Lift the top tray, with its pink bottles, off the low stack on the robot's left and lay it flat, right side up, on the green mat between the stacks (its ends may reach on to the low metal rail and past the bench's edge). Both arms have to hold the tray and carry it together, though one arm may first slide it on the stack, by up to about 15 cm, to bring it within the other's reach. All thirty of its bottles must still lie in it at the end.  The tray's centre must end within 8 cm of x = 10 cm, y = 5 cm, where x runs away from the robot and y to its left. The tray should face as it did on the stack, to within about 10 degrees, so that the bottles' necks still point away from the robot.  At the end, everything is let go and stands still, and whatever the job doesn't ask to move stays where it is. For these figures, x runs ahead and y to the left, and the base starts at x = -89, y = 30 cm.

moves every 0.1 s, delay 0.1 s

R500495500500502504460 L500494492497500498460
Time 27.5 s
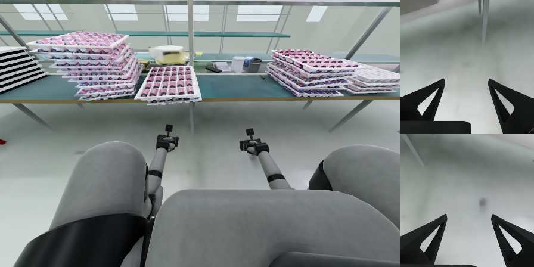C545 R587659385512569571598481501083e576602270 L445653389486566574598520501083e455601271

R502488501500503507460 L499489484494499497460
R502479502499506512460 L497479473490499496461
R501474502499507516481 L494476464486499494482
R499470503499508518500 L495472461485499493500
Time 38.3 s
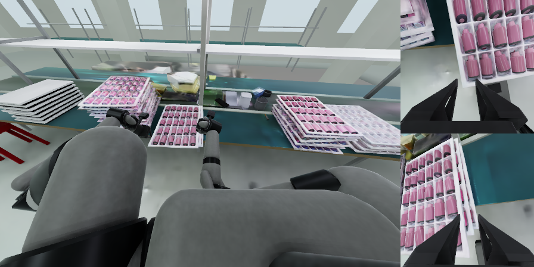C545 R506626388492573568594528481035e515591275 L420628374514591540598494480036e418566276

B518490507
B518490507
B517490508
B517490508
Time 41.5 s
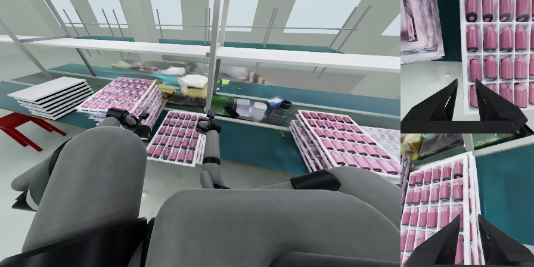C545 R506626388492573568594528481035e515591275 L420628374514591540598494480036e418566276

B517490507
B517490508
B517490508
B513493506
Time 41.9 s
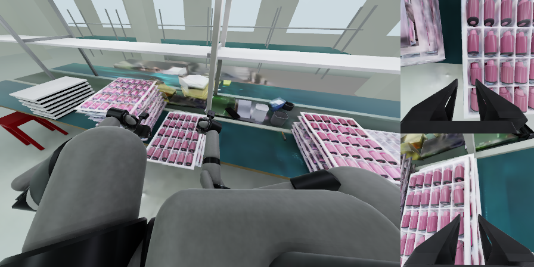C545 R506626388492573568594528481035e515591275 L420628374514591540598494480036e418566276

B509495503
B505497501
hold
hold
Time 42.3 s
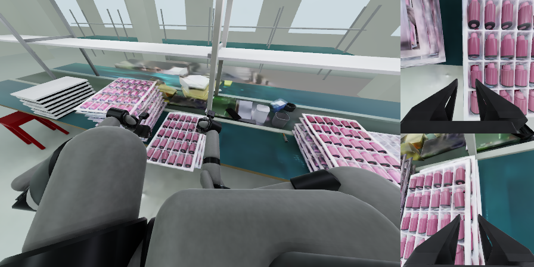C545 R506626388492573568594528481035e515591275 L420628374514591540598494480036e418566276

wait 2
R494509498 L502511507
R489517496 L503520512
R489519494 L507518512
R493518496 L507513510
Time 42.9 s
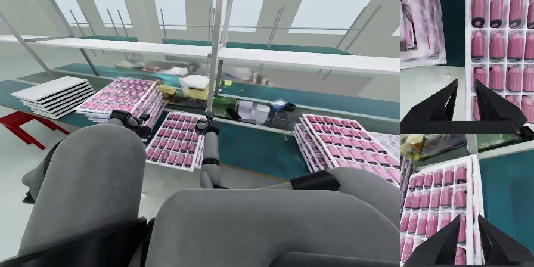C545 R504630388492573568594528481035e515591275 L420634376513591539598495480036e420567279

R496515500 L502510509
R496515500 L502511507
R496511500 L504511505
R497508501 L504508505
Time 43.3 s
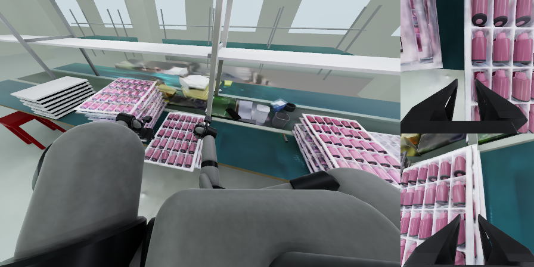C545 R502636387493573568594528480035e515592274 L421639379513591540598495480036e423568282

R498506501 L502504504
R499505501 L502504503
R499505503 L502506502
R498506503 L502507502
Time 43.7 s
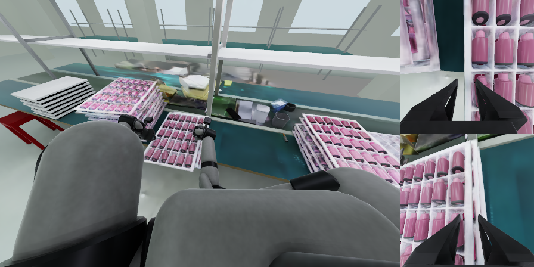C545 R502638387493574567594528479035e515592274 L421641380513591540598495480036e424569283

R498506502 L502506502
R498502502 L502503502
R499500502 L503500501
R498499502 L502500500
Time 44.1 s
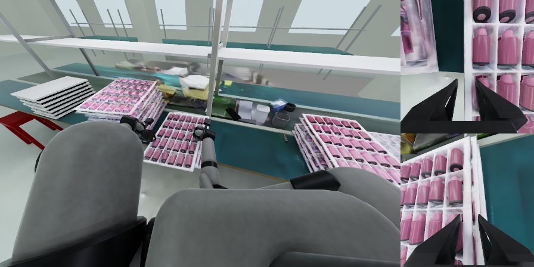C545 R502640388493574567594528479035e516592275 L421643380513591540598495480036e425570284

R499499502
hold
hold
hold
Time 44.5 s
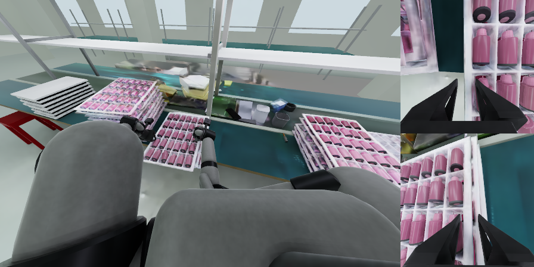C545 R502640388493574567594528480035e516592275 L421643380513591540598495480036e425570284

hold
hold
R499502501500500500489 L502503501501500500488
R499505501500500500489 L503506502500500500488
R499506500499500500493 L503508501500500500493
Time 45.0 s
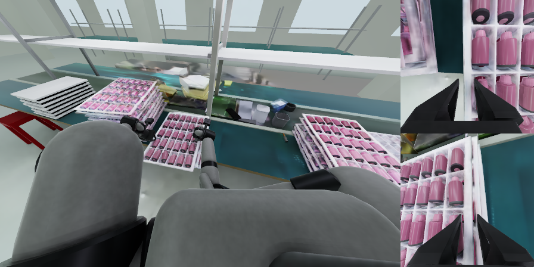C545 R502642388493574567594528480023e516592275 L422644381513590541598495480023e426570284

R500503501 L500507500
R500500501500500501477 L499503500500500500477
R500498501501500501477 L498501499500499500477
R501499500500501500485 L500500500500500500488
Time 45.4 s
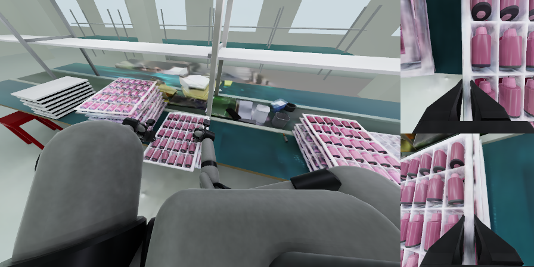C545 R501643388492574567594528480016e516592276 L422645381513590541598495480014e426571284

R501499500500501500485 L499500499500500500488
R502499500500501500485 L499500500500499500488
R501492500 L500493499
R500484500 L501485499
R499469501 L502470500
R498455503 L501456503
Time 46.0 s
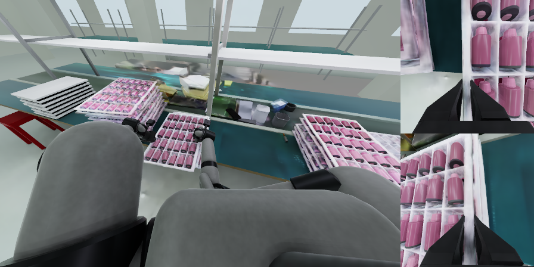C545 R502641386492576565594527480016e516591275 L422644378513592538598494481013e425570283

R497461507503500501490 L500462509
R498473507503500501490e498499501 L500475509e496493501
R498485505e498505501 L500487506e497501501
R498488504e499506501 L501491505e498503501
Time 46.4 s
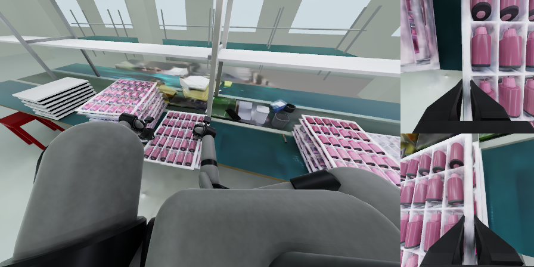C545 R502637387492576565594527480016e515591275 L422639379513591539598494481013e424569282

R497488504e499506501 L501490506e498503501
R497488505e499506501 L501490507e498503501
R498490504e499506501 L500492505e498503501
R498492503e499507501 L499493504e498503501
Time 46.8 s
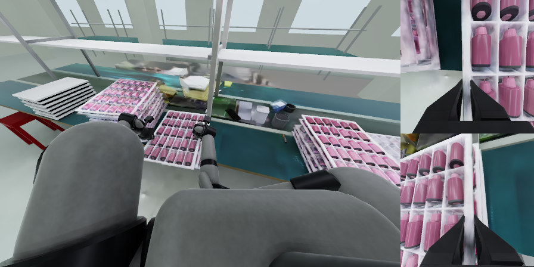C545 R502635387492575566594527480016e515591275 L422638380513591539598494480013e424569282

R498494503e499507500 L500495503
R498498501e499507500 L500498502e498505500
Re499508500 Le498505500
Re499508500 Le498505500
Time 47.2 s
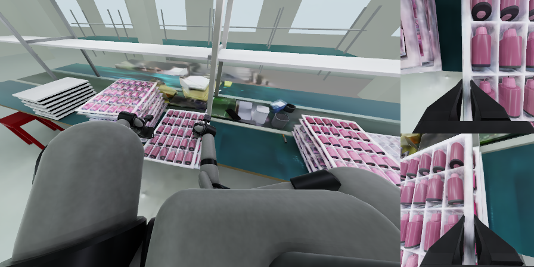C545 R501634388492574566594528480016e515591275 L422636380513591540598495480013e424568283

Re499508500 Le498505500
Re500508500 Le498505500
Re500508500 Le498506500
Re500508500 Le498506499
R508499500 L508500499
R515499500 L516500499
R530500499 L530500499
R538501499 L538500498
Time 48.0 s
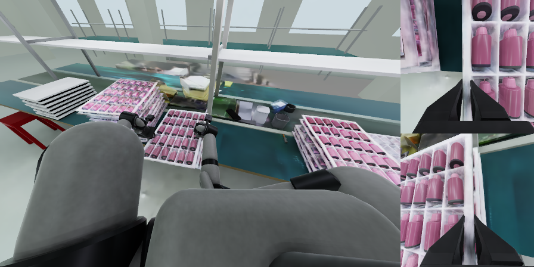C545 R508634388492574566594528480016e517593275 L429636380512591540598496481013e426572283

R549501498 L549500497
R555501498 L555500497
R559501497 L560500497
R559500497500501500490 L559500497
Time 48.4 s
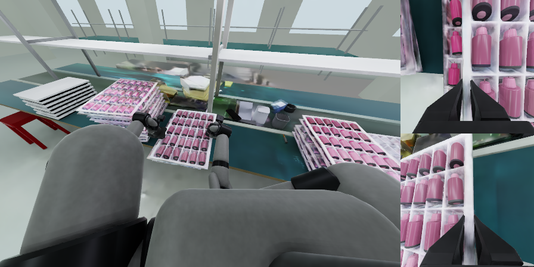C545 R528635387491575566594528480016e524597275 L449636379511591540598496481013e434580283

R559500497 L559499497500501499490
R559498498 L560498497
R560498498 L560499496
R560498498 L561499496e550526503
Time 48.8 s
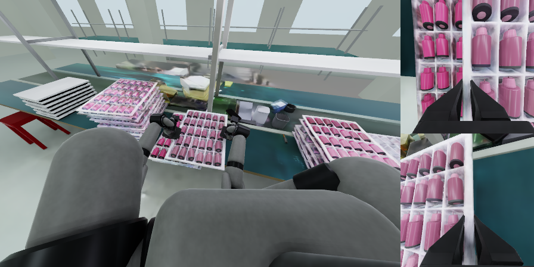C545 R547635386491575566593530480016e532600276 L467636378511591541598497481013e446589284

R561498497501500499490 L562499496e555524502
R562497496 L563498496
R562496496 L562497495500501499490
R561496495 L561496494
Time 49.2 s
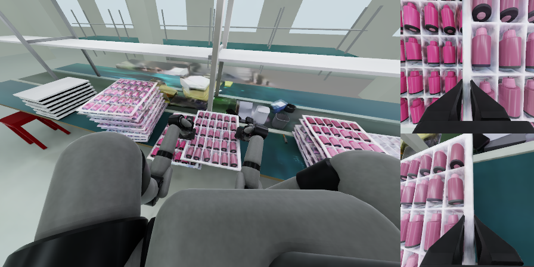C545 R569636384490574566593530480016e545602277 L489636377511591541598497481013e465596285

R560497494 L561497493
R560498493 L560497492
R560499492500501499490 L561498491
R561499491 L561498490
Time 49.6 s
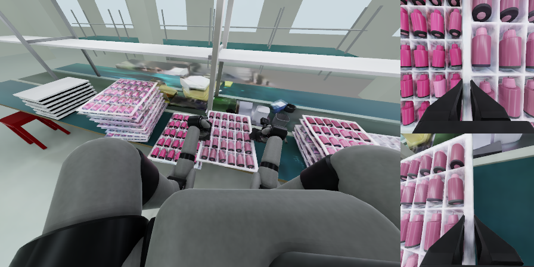C545 R590636382490574567593531480016e559602278 L510635375510591541598498481013e484598284

R561502491e541493497 L561502490
R561505492e541491497 L561506491500501498490
R558515492 L558515492
R555522494 L555522493
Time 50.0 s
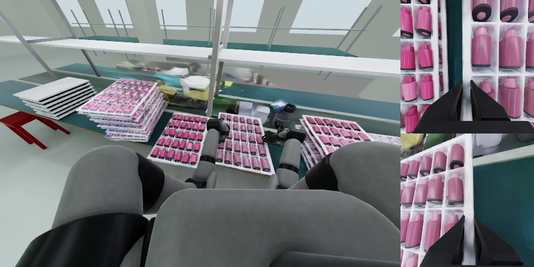C545 R613642379490574567593531480016e573599278 L533641372509591541598499481013e500595282

R545532495 L544532495
R537538495 L537537496
R523534497 L521534498e515492501
R513527497 L511526499e512493501
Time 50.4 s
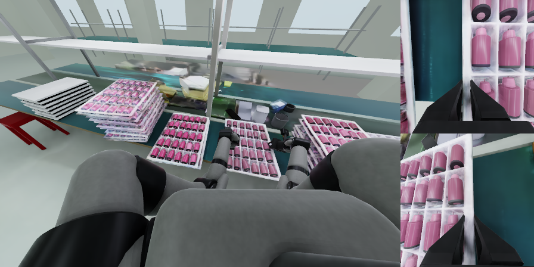C545 R622657378490574566593531480016e578596279 L543656370509591540598499480013e505593282

R509514501 L508515501
R509508501 L508510502
R509504500 L508505502
R508501500 L507501501
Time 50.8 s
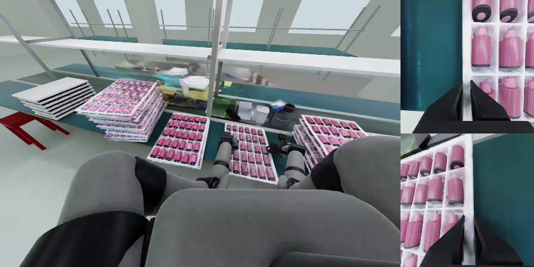C545 R622664378490574567593531480016e578595281 L543663370509591540598498481013e507592282

R508497501 L507497501
R509495500 L507496502
R509495499 L507496501
R509495499 L507495501
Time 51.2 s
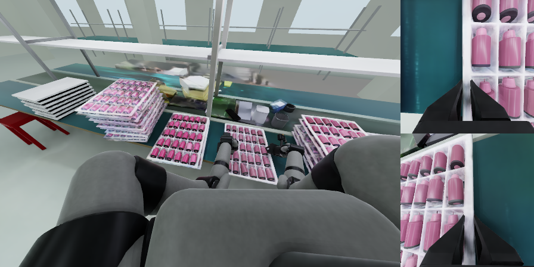C545 R622665378490574567593531480016e579594282 L543664370509591541598498481013e507592282

R509494499 L507495501
R508495499 L507495501
R507495500 L507495501
R505496499 L506496500
R504497499 L505497500
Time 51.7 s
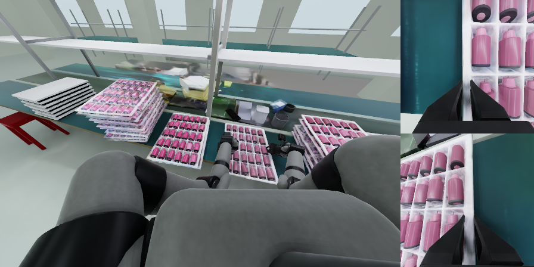C545 R623663378491574567593530480016e579594282 L544663371510591541598498480013e507592283

R502499499 L503499499
hold
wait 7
R500503499 L500503500
R500507500 L500506500
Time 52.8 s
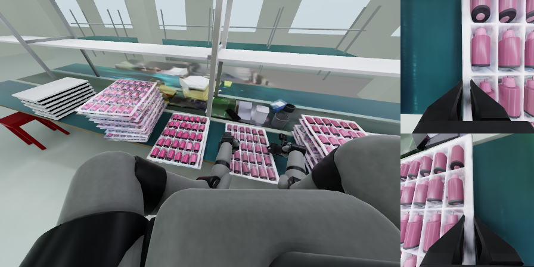C545 R624664378491574567593530480016e579594282 L545663371511591541598497480013e507591283

R500506500 L498506501
R500501503 L498504502
R499502502 L497502502
R499501502 L497501502
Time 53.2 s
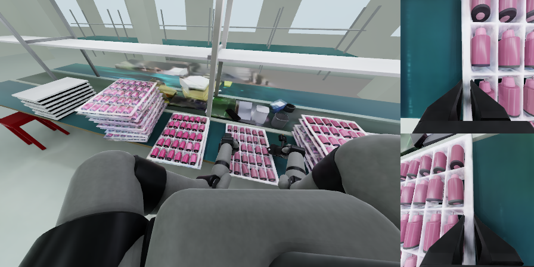C545 R625666378491573567593530480016e580593282 L545665370511590541598497480013e507591283

R499500501500500501519 L497501501500499501522
R499500501500500501519 L496501501500499501522
R499500501499500501518 L496501501500499501519
R498503497 L492506497
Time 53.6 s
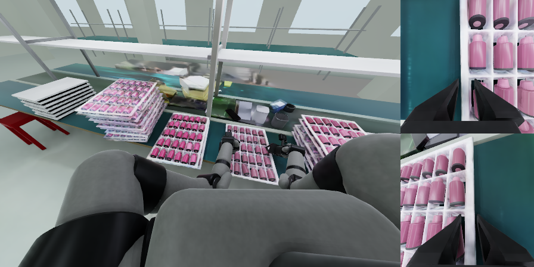C545 R625664380491572568593530481033e580593283 L547663372513590543598496480034e508590284

R498506495 L492507496
R499504496 L493506496
R499503498 L495504497
R499496496 L498494498
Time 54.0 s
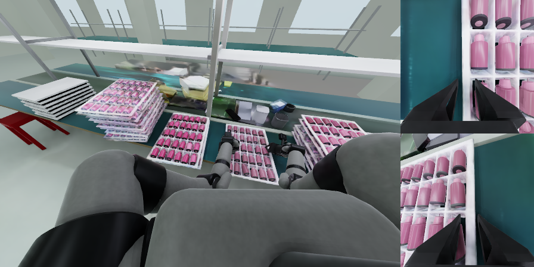C545 R625664379491573568593530480034e580593283 L546664372512590542598496480034e508591283

R499488495 L499486498
R500475493 L499474496
R500467492 L500467495e510503484
R500465490 L500466493e511502484
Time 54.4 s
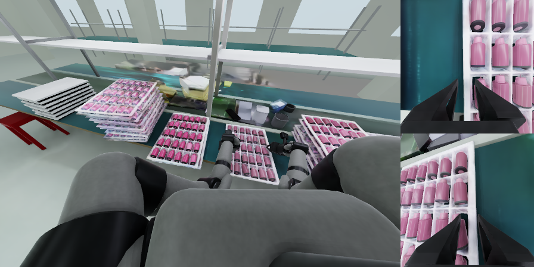C545 R624656377490574567593530480034e579596279 L544655371510590542598499480034e509592280

R501466487 L502468490
R502480490 L503479495
R504493496 L501492499
R502500498
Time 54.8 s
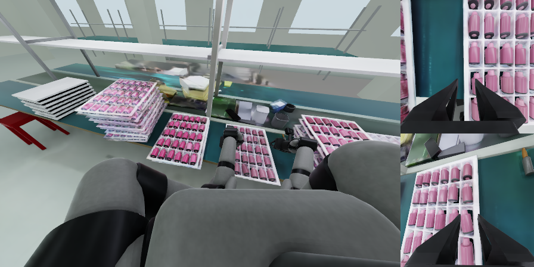C545 R623647374490574567593530480034e579598275 L545647369511590542598497480034e511593277

R501500498
R502499499
R502499499
R502499499
hold
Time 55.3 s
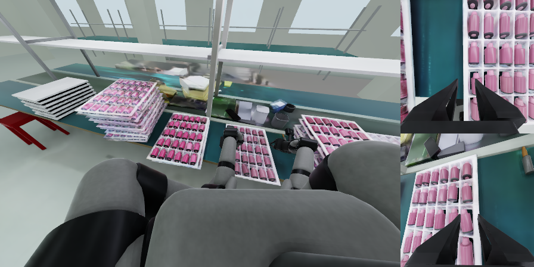C545 R624648374490574567593531480034e579598275 L545647369511590542598497480034e511593277

hold
hold
hold
hold
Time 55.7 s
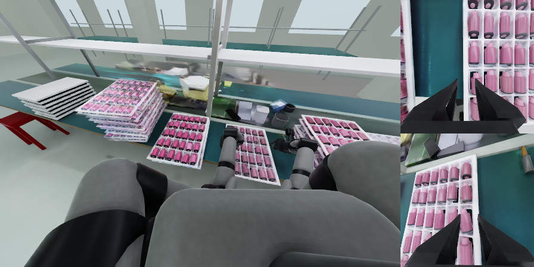C545 R624648374490574567593531480034e579598274 L545647369511590542598497480034e511593277

hold
hold
hold
hold
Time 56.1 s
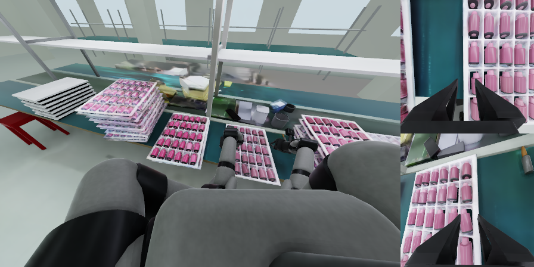C545 R624648374490574567593531480034e579598274 L545647369511590542598497480034e511593277

hold
hold
hold
hold
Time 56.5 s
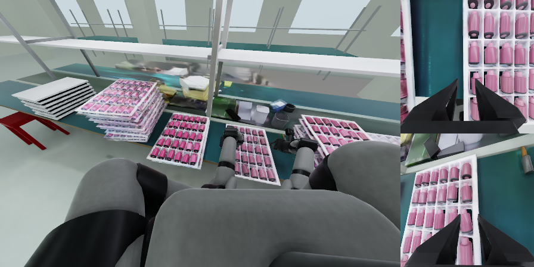C545 R624648374490574567593531480034e579598274 L545647369511590542598497480034e511593277

done
